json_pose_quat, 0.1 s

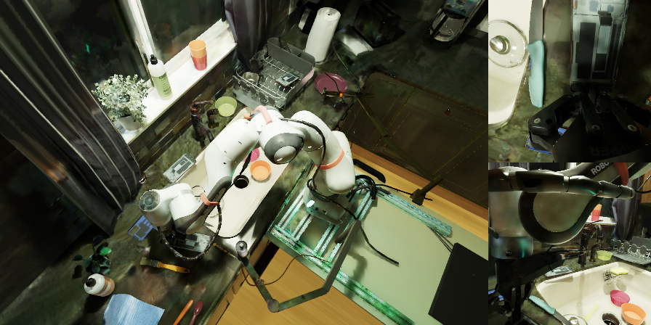R 558 -391 20, 0 1 -100, 89 45 0, 13. Camera 652 64 1182, -41 -32 -85, -62 79 0
{"arm": {"position": [0.558, -0.391, 0.020], "rotation": [0.002, -0.525, -0.851, -0.003], "gripper": 0.013}}

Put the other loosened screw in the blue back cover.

{"arm": {"position": [0.557, -0.391, 0.020], "rotation": [0.002, -0.524, -0.851, -0.002], "gripper": 0.000}}
